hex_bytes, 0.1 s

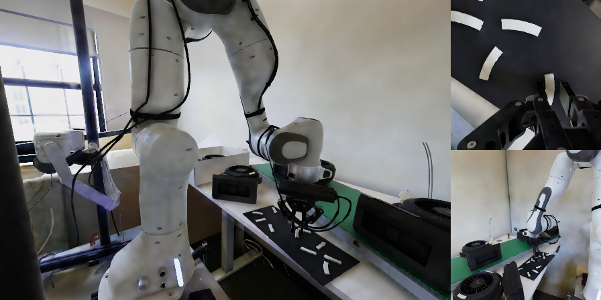R 234 357 520, -1 100 -1, -92 0 39, 22. Camera 381, 0 20 98, 100 -1 0

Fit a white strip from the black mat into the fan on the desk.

7FE7FD813800800800BF6
